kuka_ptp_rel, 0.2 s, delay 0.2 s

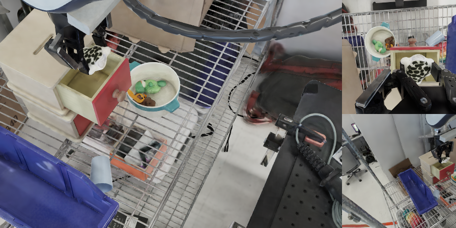R joints -2 46 10 -66 -7 100 7, 709 49 251, -18 -1 -98, 1 100 -1, 52. Camera 356 389 864, 25 -43 -87, -87 -49 0

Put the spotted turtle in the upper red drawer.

PTP_REL {A1 -0.07, A2 0.01, A3 0.09, A4 -0.03, A5 -0.07, A6 0.07, A7 0.03}
GRIP(13.0)
